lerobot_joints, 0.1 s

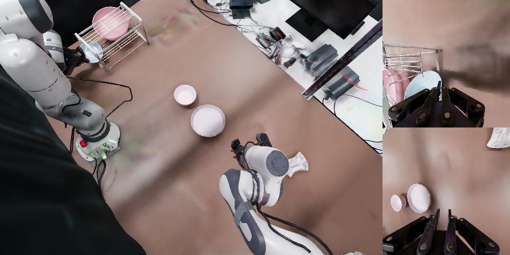R joints 50 22 2 -114 12 152 56, 405 21 148, 7 30 -95, -25 -92 -31, 26. L joints 27 7 49 -151 -74 144 -131, 159 933 72, 51 7 -86, -86 -2 -52, 6. Camera 139 4 1053, 21 24 -95, 76 -64 0
{"right_j1.pos": 50.2, "right_j2.pos": 21.7, "right_j3.pos": 1.6, "right_j4.pos": -114.3, "right_j5.pos": 11.8, "right_j6.pos": 151.7, "right_j7.pos": 55.7, "right_grip.pos": 30, "left_j1.pos": 26.8, "left_j2.pos": 6.8, "left_j3.pos": 49.1, "left_j4.pos": -150.9, "left_j5.pos": -73.6, "left_j6.pos": 144.2, "left_j7.pos": -131.0, "left_grip.pos": 7}

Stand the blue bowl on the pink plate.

{"right_j1.pos": 50.2, "right_j2.pos": 21.7, "right_j3.pos": 1.6, "right_j4.pos": -114.3, "right_j5.pos": 11.8, "right_j6.pos": 151.7, "right_j7.pos": 55.7, "right_grip.pos": 30, "left_j1.pos": 26.0, "left_j2.pos": 0.3, "left_j3.pos": 50.3, "left_j4.pos": -154.3, "left_j5.pos": -65.9, "left_j6.pos": 150.5, "left_j7.pos": -137.5, "left_grip.pos": 0}
